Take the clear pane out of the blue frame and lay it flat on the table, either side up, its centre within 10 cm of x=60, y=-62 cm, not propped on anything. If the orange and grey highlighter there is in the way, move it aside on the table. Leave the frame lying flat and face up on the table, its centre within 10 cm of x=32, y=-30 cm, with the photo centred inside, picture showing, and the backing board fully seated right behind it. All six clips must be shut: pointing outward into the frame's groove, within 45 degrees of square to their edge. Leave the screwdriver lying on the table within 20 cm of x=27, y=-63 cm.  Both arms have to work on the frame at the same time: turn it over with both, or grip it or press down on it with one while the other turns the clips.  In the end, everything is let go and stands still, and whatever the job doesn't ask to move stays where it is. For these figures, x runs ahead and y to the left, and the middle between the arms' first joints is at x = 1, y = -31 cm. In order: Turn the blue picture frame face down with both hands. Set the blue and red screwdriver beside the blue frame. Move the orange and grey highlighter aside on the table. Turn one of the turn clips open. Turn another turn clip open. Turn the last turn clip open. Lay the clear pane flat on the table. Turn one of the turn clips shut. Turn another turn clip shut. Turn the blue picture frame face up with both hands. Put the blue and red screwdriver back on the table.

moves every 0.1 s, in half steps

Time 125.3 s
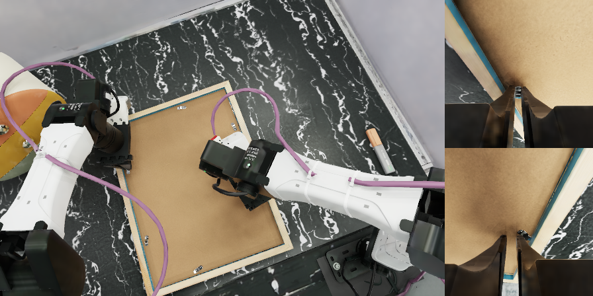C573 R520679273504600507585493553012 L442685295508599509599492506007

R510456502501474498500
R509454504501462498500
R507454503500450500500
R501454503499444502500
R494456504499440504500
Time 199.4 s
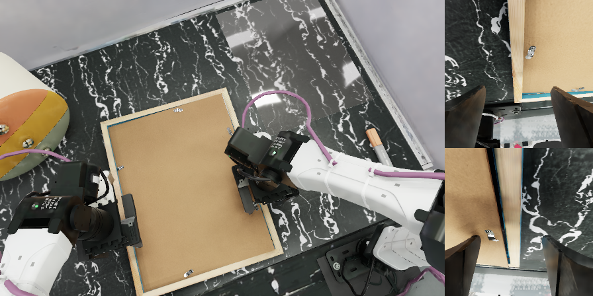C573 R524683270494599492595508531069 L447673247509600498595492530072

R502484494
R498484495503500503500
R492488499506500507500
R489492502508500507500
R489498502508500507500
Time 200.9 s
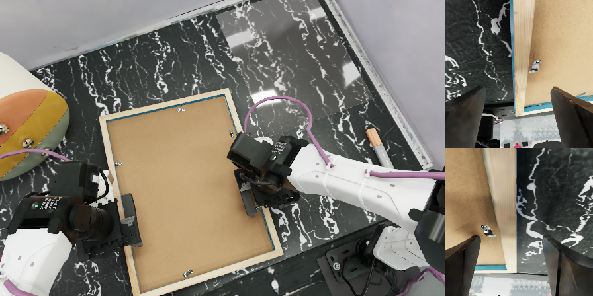C573 R525686269495599491595508530069 L447673248509600498595492530072

R495516502
R495516502
R495516502
R495514502
R495514502
R495516502
R495514502
R495514502
R495516502
R495516502
R495516502504498501489
R495516502504498501489
R495516502504498501479
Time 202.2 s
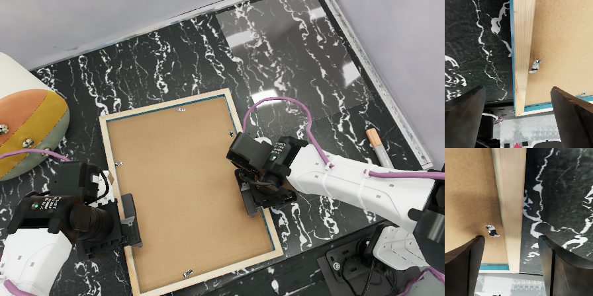C573 R524686268493599490595510530058 L447673247509600498595492530072

R502516505505500498486
R505516504506500496477
R511516506507500494485
R510516508508500495476
R512516509509498493485
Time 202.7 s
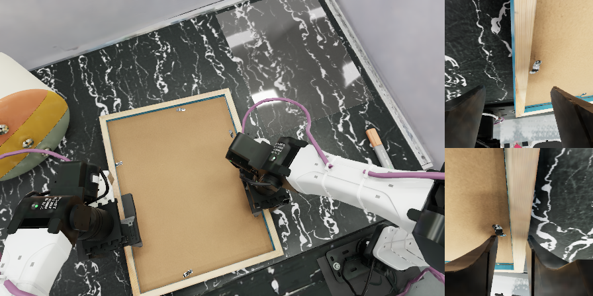C573 R523686268491599489595512529031 L447673247509600498595492530072

R514516509509498493479
R511516511508498495486
R507514509508498496489
R505512510510498497495
R505512510510498497495
R505512510509498499495
R505512510510498497504
R505512510510498497500
R505512510508498496500
R505512510507498498500
R505512510509498499500
R505512510509498499500
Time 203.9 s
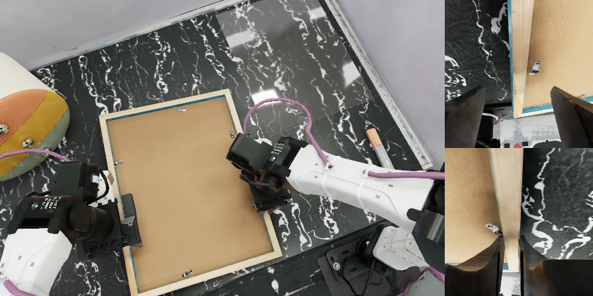C573 R524686268493599489595510529015 L447673247509600498595492530072

R505512510508498496514
R505512510508496496509
R504510512507496498518
R497510514508496501509
R496510518508498501511
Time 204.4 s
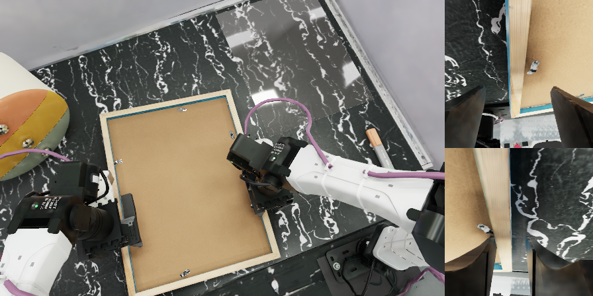C573 R525686268495599489595508530033 L447673247509600498595492530072

R491508518507498503505
R491510518507500503496
R489510517507498505500
R490510515505498504484
R492510516507498503488
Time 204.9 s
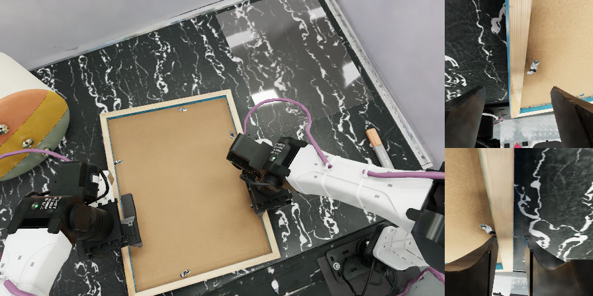C573 R525686267494599488595509530025 L447673247509600498595492530072

R494510517508498501481
R497512520509498499488
R499512521510498497491
R501512520510498497494
R501512520510498497494
R501512520510498497494
R501512520511498498504
R501512520511498498500
R501512520510498497500
R501512520510498497500
R501512520511498498500
R501512520510498497500
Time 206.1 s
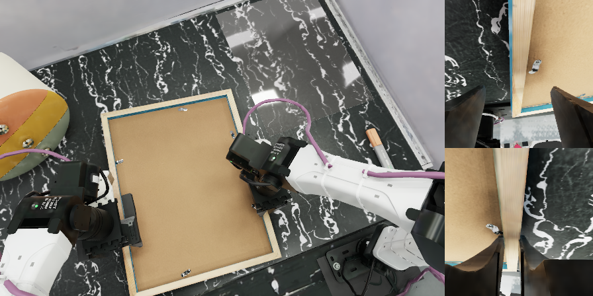C573 R524686267492599488595511530016 L447673247509600498595492530072

R504506518510504495514
R504500517509512493505
R504496512510510495509
R495490509508506501500
R495490513510504502517
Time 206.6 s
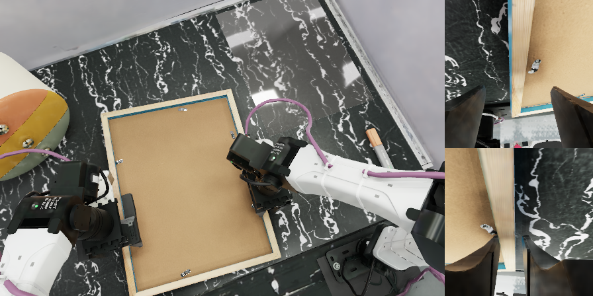C573 R525686267495599489596508528027 L447673247509600498595492530072

R493488514510502502515
R490488515509504504526
R482488519508504507517
R478490519510504508521
R472490524511504511511
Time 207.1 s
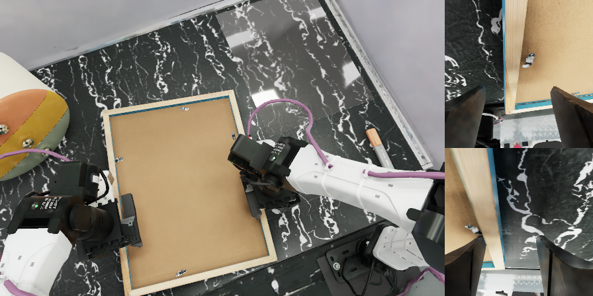C573 R527686267499599488596505528059 L447673247509600498595492530072

R469492525510504512507
R467494526512504513500
R467498526512504513500
R467502524510502512500
R470506523510504512500
R473508522510504512500
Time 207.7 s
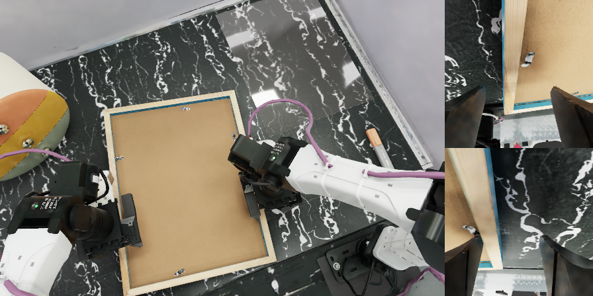C573 R527686267499599488596504528063 L447673247509600498595492530072

R473510522510504512500
R473510520511504511500
R473510520509504510500
R473510520509504510500
R473510520509504510500
R473510520509504510500
R473510520509504510500
R473508520509504510500
R473510520509504510500
R473510520509504510500
R475510521509500510493
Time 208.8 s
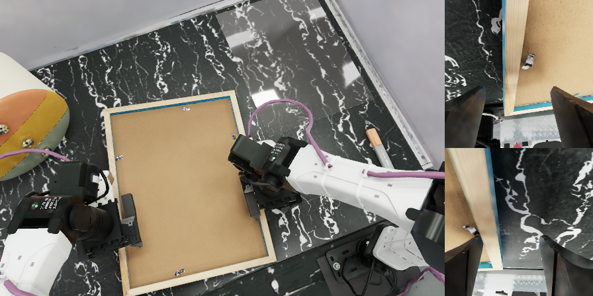C573 R527686267499599488596504528063 L447673247509600498595492530072

R477508521509498510493
R481508523509496510480
R486508525512494509484
R492508527511492506475
R498508527511490504484
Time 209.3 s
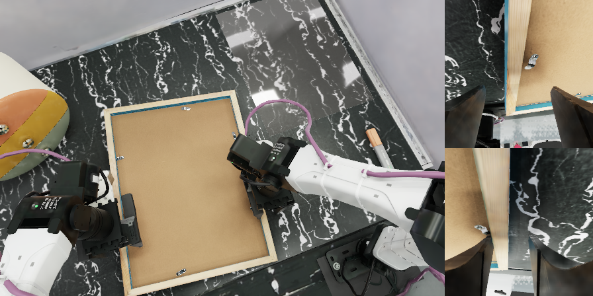C573 R525686267495599487595509529035 L447673247509600498595492530072

R503508527512490502476
R510508529513490500485
R514508531513492499484
R519508530514494497492
R519508530512494496493
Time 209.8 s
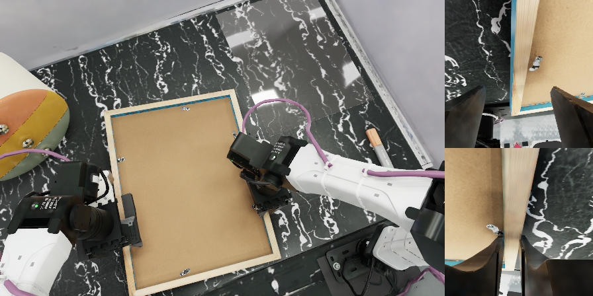C573 R524686267492599486594512532017 L447673247509600498595492530072

R517508530514494497493
R515508527514494497490
R515508527513496494490
R514508526513496494490
R514508525513496494490
R514508526515496495490
R514508526515496495490
R514508526515496495490
R514508526513496494490
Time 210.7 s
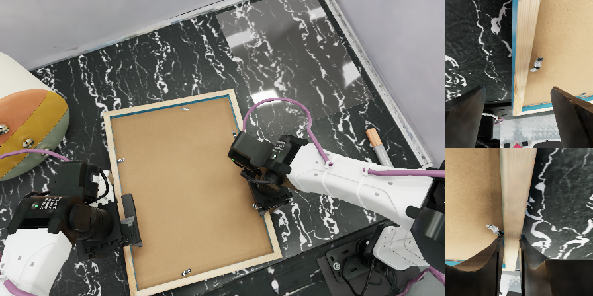C573 R524686267492599486594512532016 L447673247509600498595492530072

R514500514511496493514
R512492502512496492507
R516484502511496489506
R511476500507496492500
R510466502507498494500
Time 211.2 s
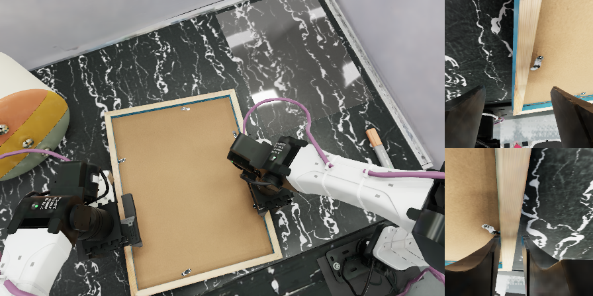C573 R526686267496599488594508533024 L447673247509600498595492530072

R507458505506498496500
R502450507506498500500
R497444507507498503500
R493440508507498505500
R492440510509498505500
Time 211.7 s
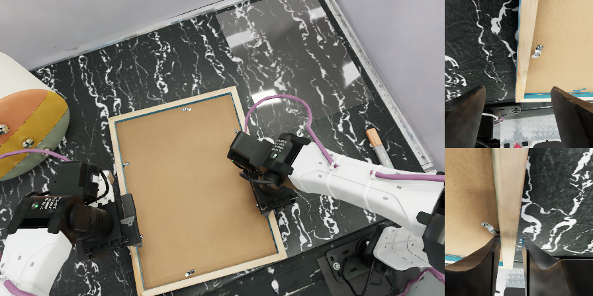C573 R527682267499599488594505533024 L447673247509600498595492530072

R490442509508498507504
R488444510508498507500
R483446511509498510526
R477448515510498514523
R475454514510498514539
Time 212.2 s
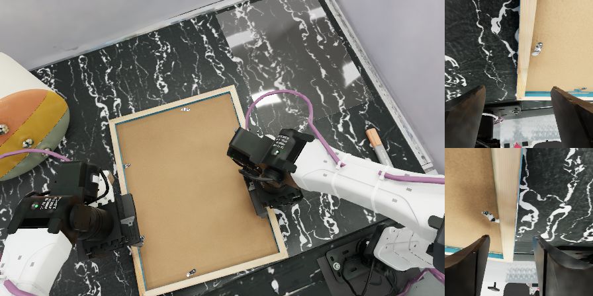C573 R528678267501599488594503533052 L447673247509600498595492530072

R475460514510498514523
R475464514510498514517
R476466512510498514500
R478466513510498514500
R476468512510498514500
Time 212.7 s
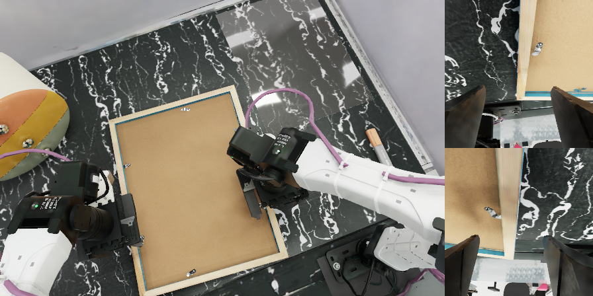C573 R527676268499599489594504533071 L447673247509600498595492530072

R478470513510498514500
R484480509505498508500
R494494504
hold
R503506499
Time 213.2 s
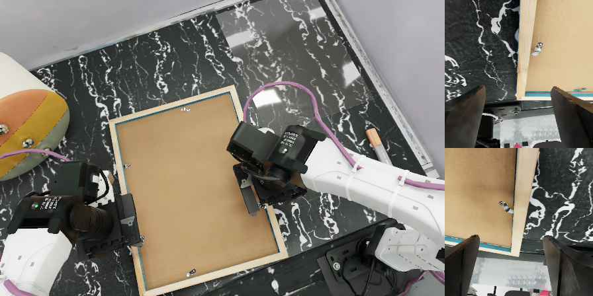C573 R525672269494600493594509534071 L447673247509600498595492530072

R503506499
R503506499
R503506499
R503506499
R503506499
R501506498
R501506498
R501504498
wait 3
R511500500504508491500 L504510508503500499500
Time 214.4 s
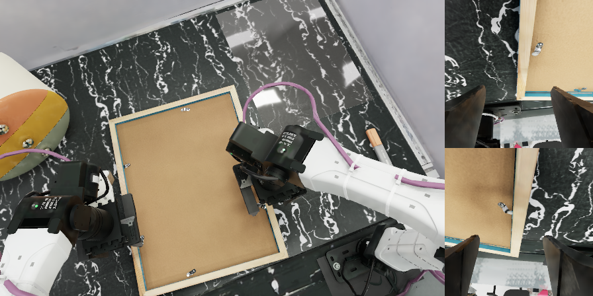C573 R525673269495600492594508534071 L447673247509600498595492530072

R519500501508514479500 L507520515506502500500
R521500501508516473500 L510528514506504500500
R518498504508516473500 L510534512504504500500
R498494510509512482500 L509538504
R484494513510510491500 L508538501500504500500
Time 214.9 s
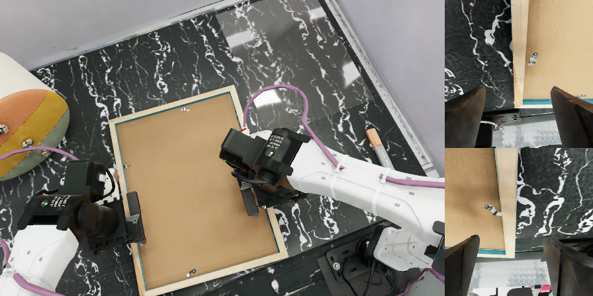C573 R527674269506600495595495531071 L448676249509600500596491528072

R482498513508508496500 L506536500
R488506510506506500500 L505532504
R495512509504506500500 L501534503
R495518509504506501500 L500536500
R495522507504506500500 L502536494
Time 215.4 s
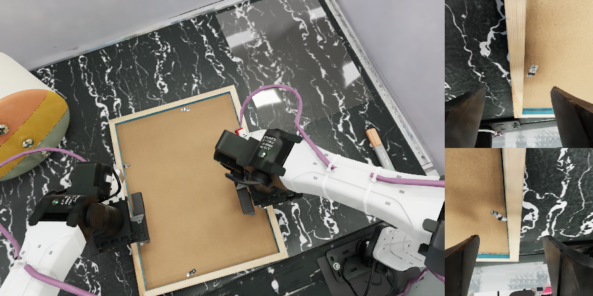C573 R525675270508600497595493530071 L449681250509600499596491527072

R500526504 L500534494
R503522503 L501526496
R504520501 L501524496500500500500
R501520503501504498500 L500524496
R501518503 L500524494
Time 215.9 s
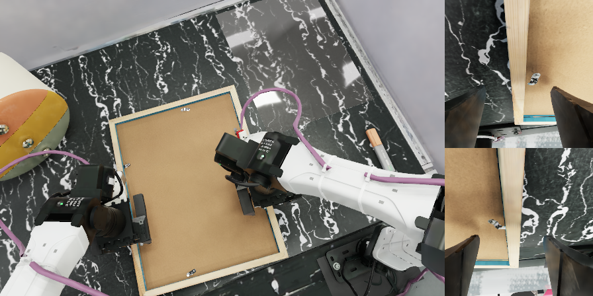C573 R526678269509600497595492529071 L449684249509600499596491527072

R502518501 L501524492496500499500
R504516501 L501520492
R504514500 L499518491
R502510501 L501514492
R501508503 L501512492
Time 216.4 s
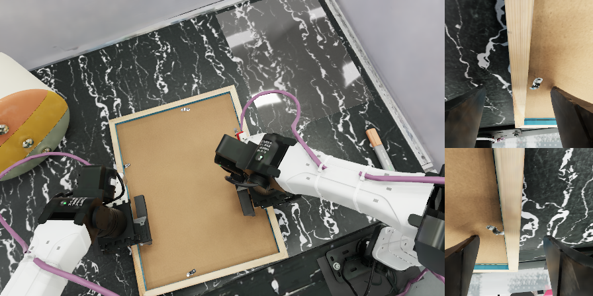C573 R526680269509599497595492529071 L449685249509600498596492527072

R501506503 L503512493
R502506501 L500512494
R502506501 L501510492
R502504501 L500508494
L501504496
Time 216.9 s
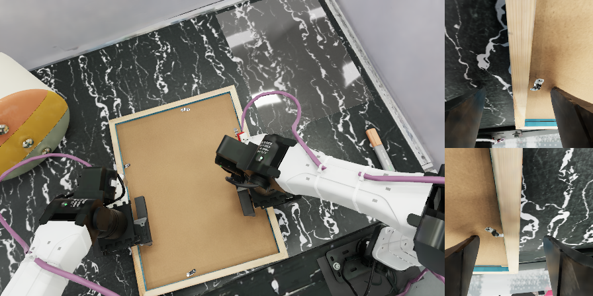C573 R526680269509600497596492528071 L449686248509600498596492527072

L501504496
L501504496
L502504494
R499502502 L502504494
R499504504 L502504494
R499506502 L502504494
R501506503 L500504494
R501506503 L500504494
R501506503 L500504494
R501504503 L502504494
R499504502 L502504494
R500504500 L502504494
R502504501 L500504494
L500504494
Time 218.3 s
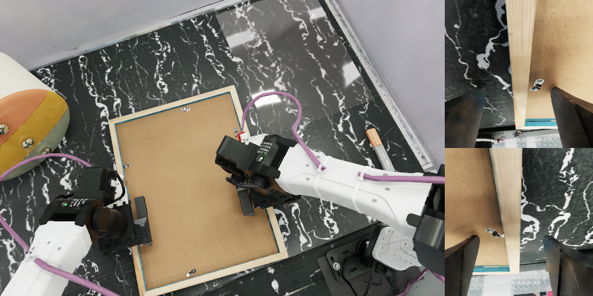C573 R526681269509600497596492528071 L449686248509600498596492527072

L500504494
L502504494
L502504494
R502500501 L502504494498500499496
R502496501 L500504494
R502496501501500498486 L501504492497500501487
R500498500501500498486 L498504493497500501489
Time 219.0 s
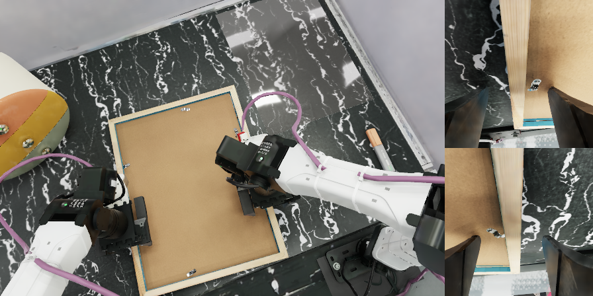C573 R526681269508600497596493527064 L450686248511599499596490527063

R500498500501500498477 L498504495499500504480
R504496501500500496487 L491502495498500506487
R506496500500500496477 L492504493498500506478
R508496501500498494485 L488504491497500507486
R509496499500498494476 L486504493497500507476
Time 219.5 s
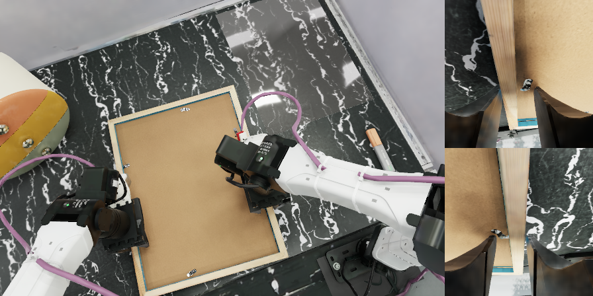C573 R525681269507600497596494527032 L452686249514599499595487527033

R508496501500498494486 L483504494496500509485
R511496500500498494479 L483504494496502509478
R509498499500498496483 L487504495497500507484
R509498499500500496485 L493504497499500504489
R507498498500500496486 L498504499
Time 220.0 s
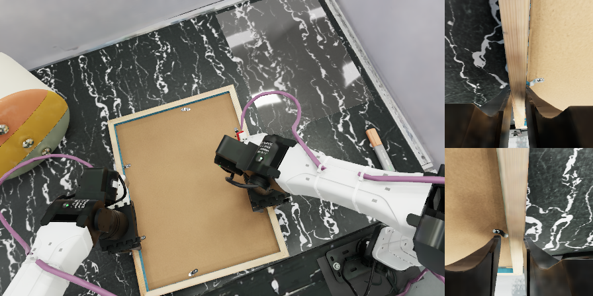C573 R525681270508600498596493527024 L450686248510599498596491527014

R507498498500500496486
R507498498
R507498498 L498502499500500500505
R507498498
R507500498
R507500498
R507500498
R507500498
R507500498
R505500498
R507500498
R507500498
R507500498
R505500498
R508494496497500497514 L498498493497500501514
